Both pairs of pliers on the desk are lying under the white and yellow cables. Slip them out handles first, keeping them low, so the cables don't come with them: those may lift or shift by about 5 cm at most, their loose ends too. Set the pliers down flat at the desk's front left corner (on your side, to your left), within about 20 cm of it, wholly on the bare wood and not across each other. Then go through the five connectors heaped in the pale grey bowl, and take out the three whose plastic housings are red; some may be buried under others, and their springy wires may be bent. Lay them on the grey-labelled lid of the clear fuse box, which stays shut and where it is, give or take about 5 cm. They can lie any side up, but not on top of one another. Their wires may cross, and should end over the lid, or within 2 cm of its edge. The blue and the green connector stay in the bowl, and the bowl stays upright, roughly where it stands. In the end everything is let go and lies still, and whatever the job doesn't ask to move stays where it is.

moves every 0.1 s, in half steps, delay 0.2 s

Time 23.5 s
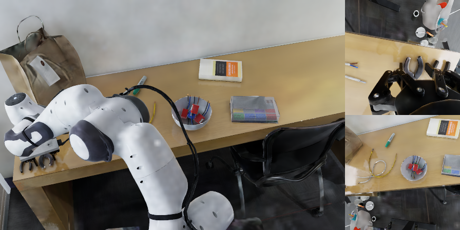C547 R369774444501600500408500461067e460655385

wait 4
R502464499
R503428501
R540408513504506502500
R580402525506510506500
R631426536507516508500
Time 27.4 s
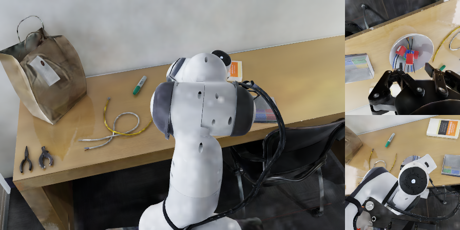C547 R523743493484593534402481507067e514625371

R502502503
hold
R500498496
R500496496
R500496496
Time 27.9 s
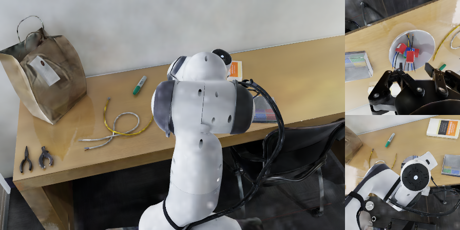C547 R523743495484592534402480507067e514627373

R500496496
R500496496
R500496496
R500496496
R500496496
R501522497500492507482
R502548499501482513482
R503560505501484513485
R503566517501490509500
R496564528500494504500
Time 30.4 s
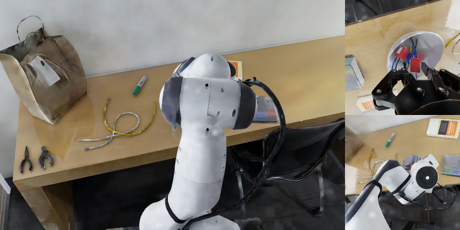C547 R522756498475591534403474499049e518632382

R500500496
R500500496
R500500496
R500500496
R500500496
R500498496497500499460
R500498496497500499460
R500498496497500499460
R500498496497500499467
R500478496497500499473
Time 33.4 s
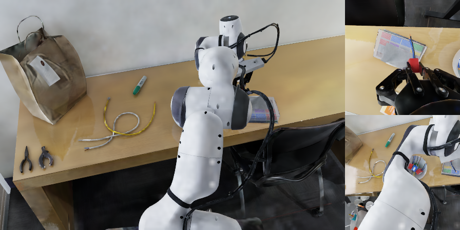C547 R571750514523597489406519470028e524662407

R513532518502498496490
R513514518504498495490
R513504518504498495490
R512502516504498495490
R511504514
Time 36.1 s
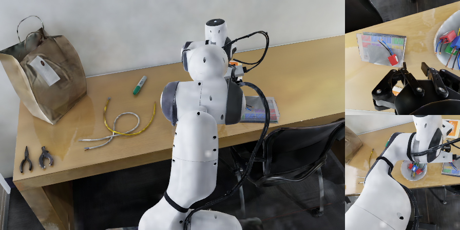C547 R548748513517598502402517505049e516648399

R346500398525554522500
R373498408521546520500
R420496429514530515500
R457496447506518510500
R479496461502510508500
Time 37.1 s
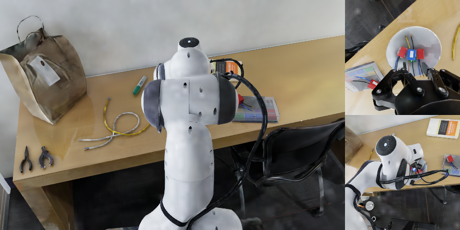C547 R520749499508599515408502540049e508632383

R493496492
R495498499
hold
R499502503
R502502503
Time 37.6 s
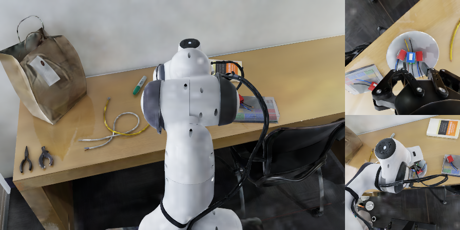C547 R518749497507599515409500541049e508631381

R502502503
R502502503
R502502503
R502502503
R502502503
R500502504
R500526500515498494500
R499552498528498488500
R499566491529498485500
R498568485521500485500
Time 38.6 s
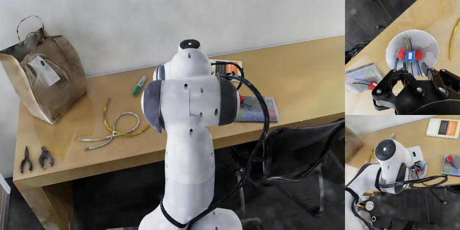C547 R519750499508597522408498540049e508631382

R502556492513500490500
R505542501506500494500
R511536510
R514536515
R514526515
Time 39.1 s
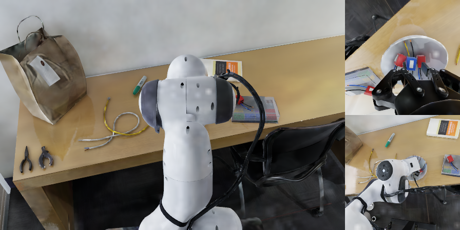C547 R518761497511595530408498539049e506633384

R513516513
R513506513
R510500513
R511500510
R511500510
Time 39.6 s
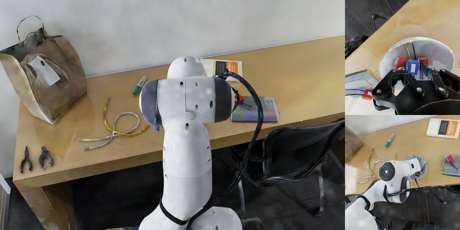C547 R518765498511595530408499539049e506635386

R510502508
R504502507
R499502503
hold
hold
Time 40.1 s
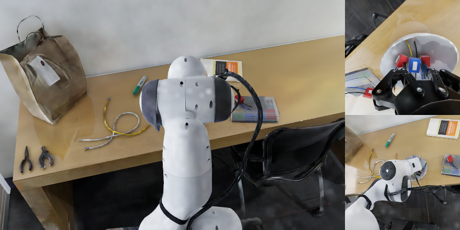C547 R520765499513594531408500540049e506635387

hold
hold
hold
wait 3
R501500497500500500460
R501500497499500498460
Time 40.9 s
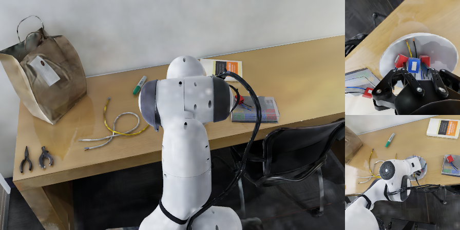C547 R519765499513594531408500540049e506636387

R501498497500500500460
R499498498500500500466
R499480498500500500470
R499462498500500500470
R499440498500500500470
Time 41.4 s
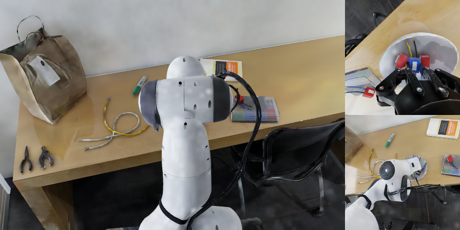C547 R520765499514594531408500539031e506635387

R500422496
R499406494
R499398491
R499422491
R498452489
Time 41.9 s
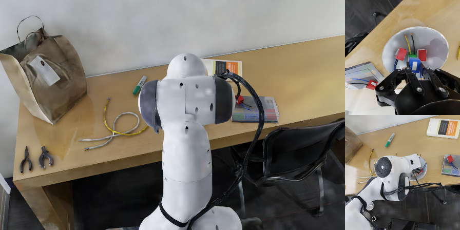C547 R520753500514594531409500541031e506632382

R497478490
R498496492
R498500492
R498500492
R498500492
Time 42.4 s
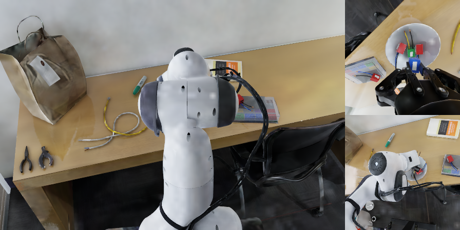C547 R520747500514594531409500541031e507629378

R497498495
R497498495
R498496497
R498496497
R498496497
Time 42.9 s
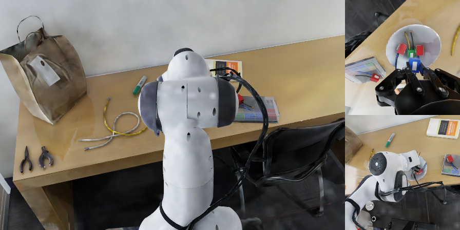C547 R520747499514594531408501539031e507629378

hold
hold
hold
hold
hold
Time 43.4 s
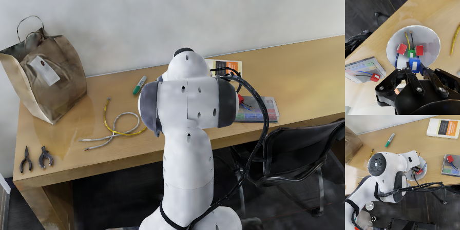C547 R519747499514594531408501539031e507629377

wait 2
R491502485481500504490
R481502467463500508490
R470502457444500515490
R466498458431500518490
R473522474446500516490
R482552497467500510490
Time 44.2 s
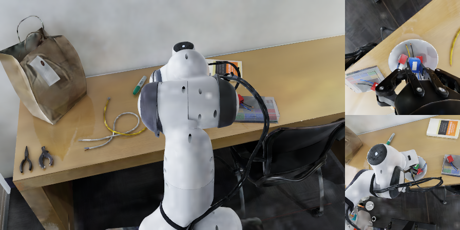C547 R515747488509599505408506539031e507629378

R492586514482502506490
R499602517490502503490
R502590522
R503572528
R503556533
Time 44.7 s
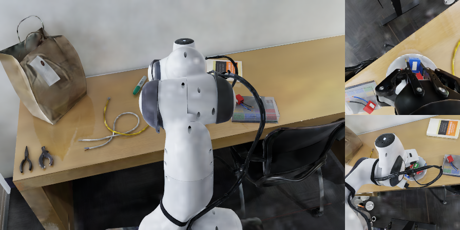C547 R513757484505599488408509537031e507634385

R503550533505502501490
R502536531505502501490
R503528528505502501490
R502520527505502501490
R502518527505502501490
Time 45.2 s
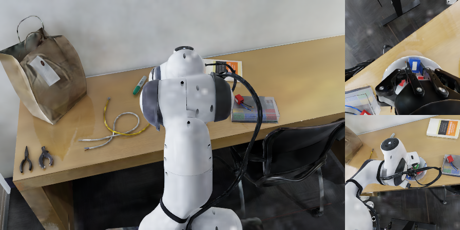C547 R513763484505599488408509537031e506637389

R502518527505502501490
R502518527505502501490
R502516522
R503512517
R502506511
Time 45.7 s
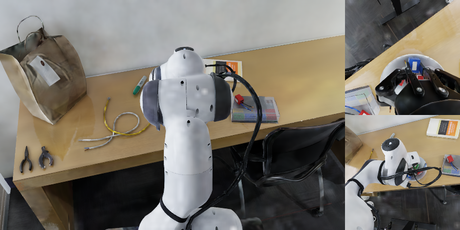C547 R513765486505599489408508538031e506638390

R500500504
R498496501
R499494498
R498496497
R500496496
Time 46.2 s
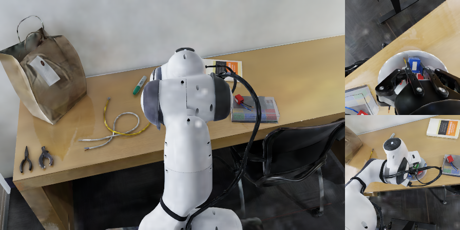C547 R513766488504599490408508538031e507639391

R500498496
R500498496
R500498496
R500498496
R501498495
R500498496500500500514
R501498495500500500513
R500496496500500500513
R500496496500500500506
R500470496
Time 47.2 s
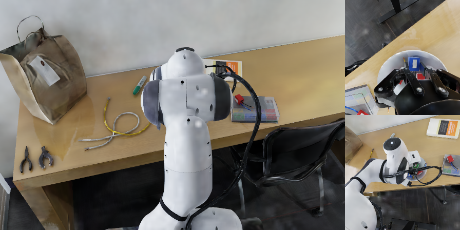C547 R513766488504599490408508538044e507639391

R498446497
R506414499500502500500
R514392501503506501500
R542412512523528503500
R568442520540548504500
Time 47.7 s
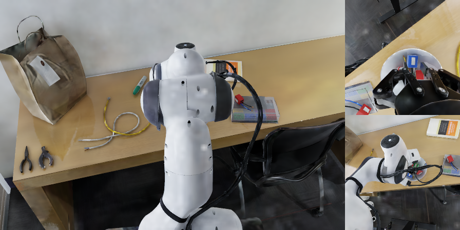C547 R513757489504600492408507539044e507636387

R581478519547558505500
R582500512547558505500
R550508503532542502500
R521506497517526501500
R501500497507514500500
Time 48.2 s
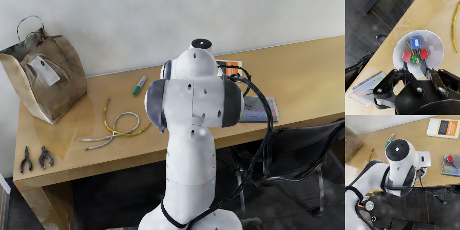C547 R527749494502599517422491562044e510630380

R496496500505508501500
R497496502503506501500
R497498502503506501500
R497500502
hold
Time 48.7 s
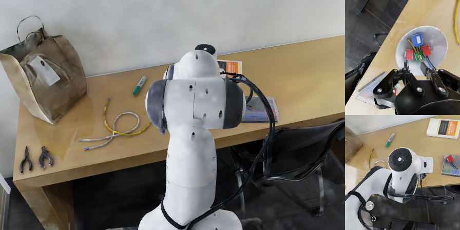C547 R527749494502598519425489566044e511629378

hold
hold
R504500500
hold
hold
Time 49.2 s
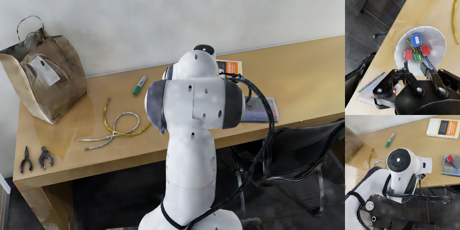C547 R527749494502598520426488567044e510629378

hold
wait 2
R500528504493510492495
R502556508487520487495
R504574511484522484500
R507580516483518482500
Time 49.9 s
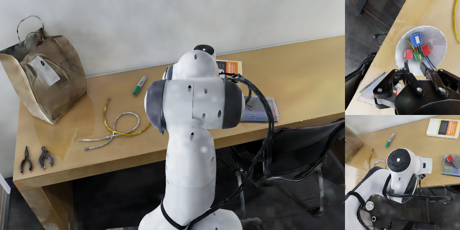C547 R527751493505598519429490570039e509630379

R515572521486512488500
R520562523489506490500
R522554522493504492500
R521550520494502494500
R516536519497500495500
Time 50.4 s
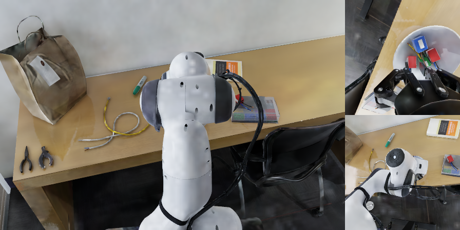C547 R526763494511599512435498576039e507635386

R513524518
R511514519
R510508517
R510508517
R511508514
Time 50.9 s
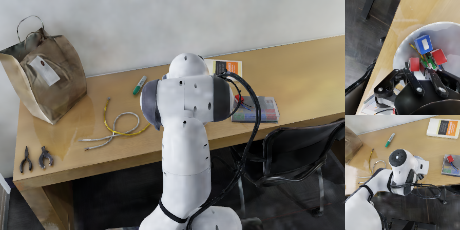C547 R527766494511599511435499576039e506637389

R510510513
R508508509
R506506506
hold
hold
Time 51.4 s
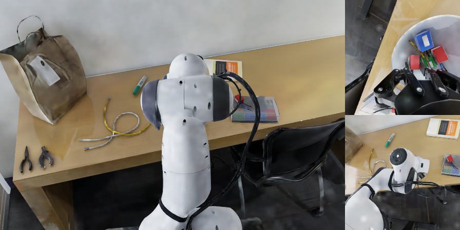C547 R529767496513598511435500576039e506638391

R495498496
R492498495
R494498494
R497496495
R500496496
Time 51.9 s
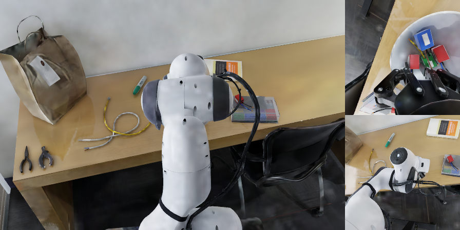C547 R529768497513598511435500576039e507639391

R500496496
R500496496
R500496496
R498496497
R498496497
R498496497
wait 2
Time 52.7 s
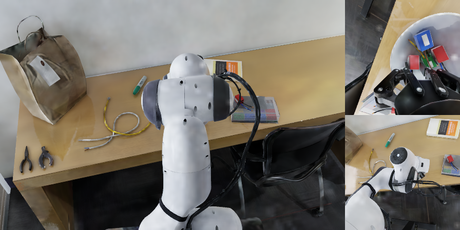C547 R528767496513599511435500576039e507639391

R501502497500500500462
R501502497500500500462
R501502497500500500465
R501502497500500500472
R501480497500500500472
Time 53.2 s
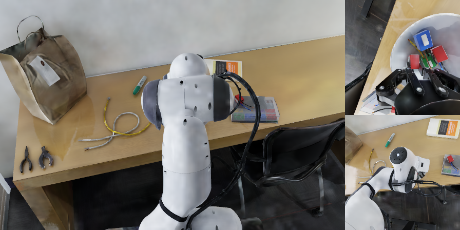C547 R528767496513599511435500576029e507638391

R501460497500500500472
R501430497
R501408497
R509382499
R520364502
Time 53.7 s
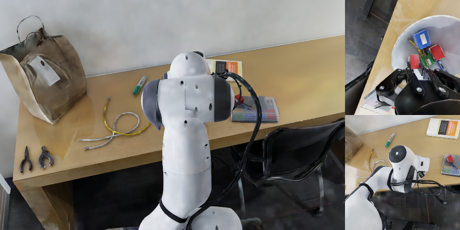C547 R528761496513599510435500576029e507636388

R566394510493478497490
R609430515488454495490
R653474523483436494490
R677504532480426493490
R681520542478422494490
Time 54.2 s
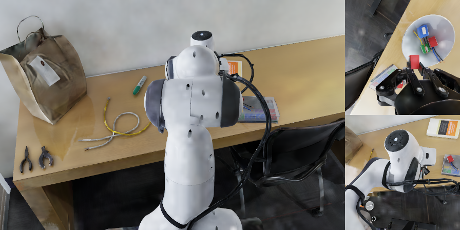C547 R541741495513599508424505564029e512632382

R678526553478420494490
R675528559478418494490
R674526562478416494490
R672526563478416494490
R671524561478418494490
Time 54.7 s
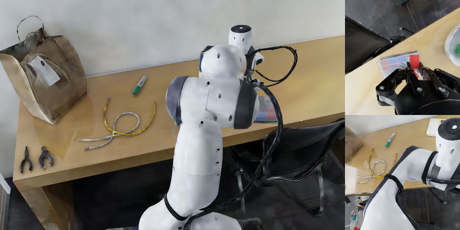C547 R577742496516599500403516520029e524640389

R637532558482430497490
R605540556486440497490
R568556552492460498490
R545568548496474498490
R524578541499484498490
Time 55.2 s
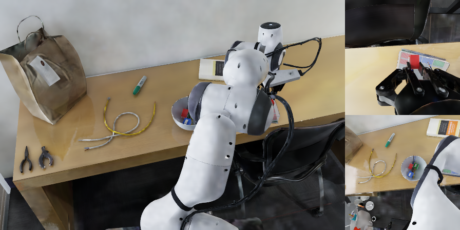C547 R603746500519598496404518480029e535654398

R514584536500488500490
R509562534502490499490
R507540535503490498490
R506520534506492499490
R506510534506492499490
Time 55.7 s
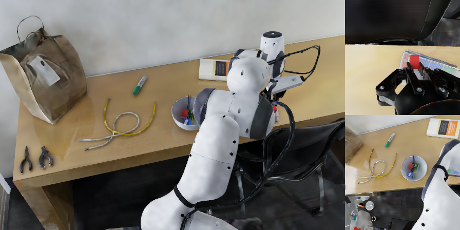C547 R605757500519598493404517476029e539662402

R505508532506492499490
R504512530506492499490
R501514525504494500490
R501514518
R500508512
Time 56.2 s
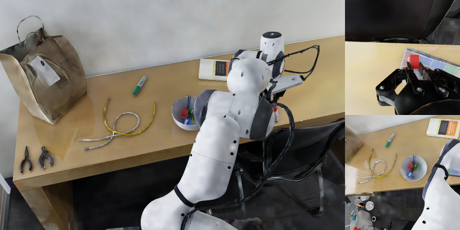C547 R606758503520598495405518474029e539664403

R500502507
hold
R497496499
R496496498
R497498495
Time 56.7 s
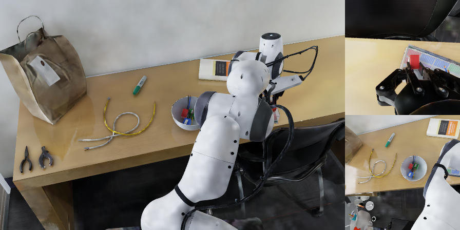C547 R606759505520598496405518473029e540667404

R497500495
R497498495
R497498495
R497498495
R497498495
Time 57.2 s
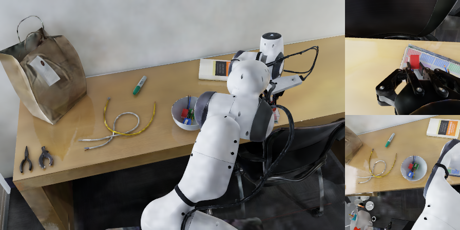C547 R606759505519598497405518474029e540667404

R497498495500500500520
R497498495500500500520
R490464494500500500520
R480430493500500500512
R430430492508518505500
R379444488514536512500
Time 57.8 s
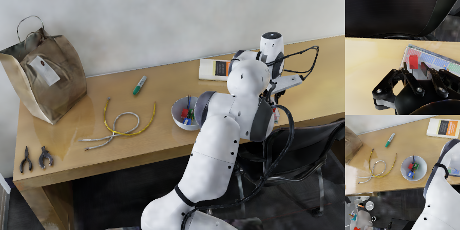C547 R606756506520598498405519474048e538664403

R329472483519552517500
R306492478523560519500
R294504471525564518500
R296506465527566519500
R300504461523558515500
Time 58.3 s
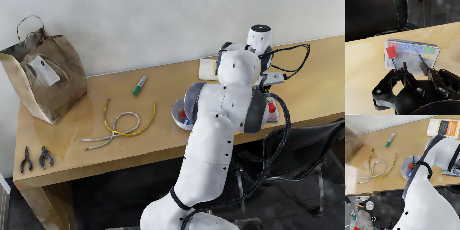C547 R579750508510599506401510502048e530650397

R304500460519550512500
R308498463512534509500
R311496468508522505500
R318496471504512502500
R323494477502508499500
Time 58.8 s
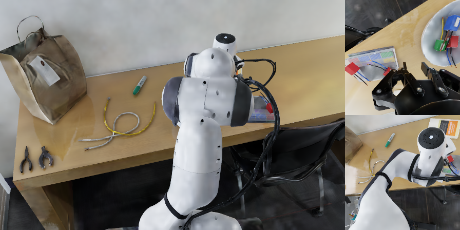C547 R541751505505599515404500528048e517638389

R354496482502506496500
R381496487501506495500
R435496492501506495500
R476496495502506496500
R504496500502504496500
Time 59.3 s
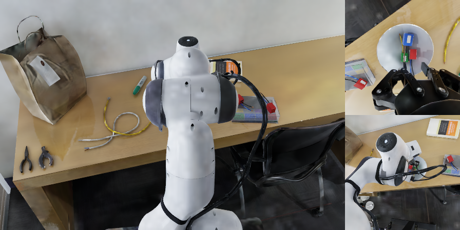C547 R511750502503599515404499530048e508634386

R513498499504504495500
R512498500504504495500
R509498499501504495500
R507498500
R505496501
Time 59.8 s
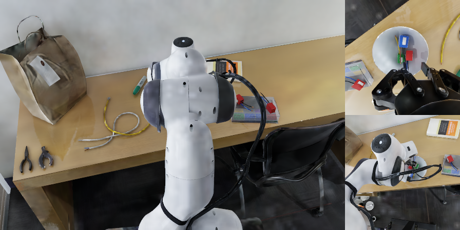C547 R511750502504599515405499531048e507634385

hold
hold
hold
hold
hold
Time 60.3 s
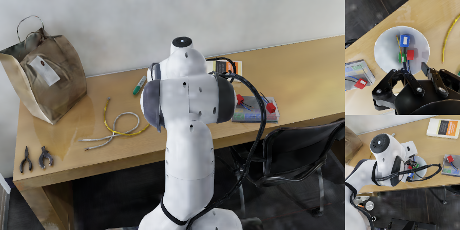C547 R511750502506599516405500532048e507634385

R503506466489506504500
R507510433479512508500
R509528413472516512500
R506538408471518515500
R500552433479514512500
R494560459487508510500
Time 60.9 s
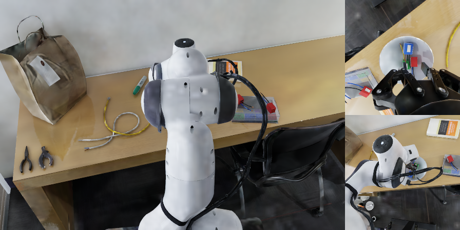C547 R514753493504600505407502538048e508633384

R488560479492504507500
R486558497497502507500
R486558508501502506500
R486558511501502506500
R487544510501502506500
